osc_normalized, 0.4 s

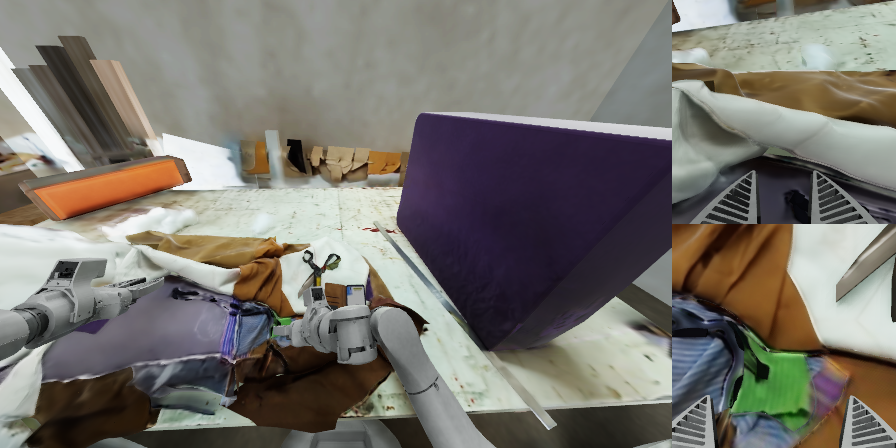R 370 160 114, 42 50 -76, 36 -86 -37, 97. L 412 552 276, 81 16 -57, 9 -99 -15, 39. Base. Camera 57 24 711, 83 0 -55, 0 -100 0

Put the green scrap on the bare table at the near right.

[-0.001, 0.000, -0.002, 0.000, 0.000, 0.000, -0.63, -0.172, 0.235, -0.064, -0.003, 0.085, 0.011, 0.26, 0.000, 0.000, 0.000]
